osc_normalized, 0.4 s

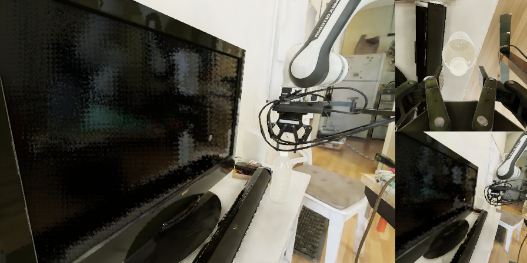R 356 -264 206, 0 1 -100, -99 14 0, 52. Camera 520 456 434, 21 -95 -25, -97 -22 2

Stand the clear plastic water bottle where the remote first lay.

[-0.001, -0.001, 0.001, -0.008, -0.002, 0.000, 0.99]
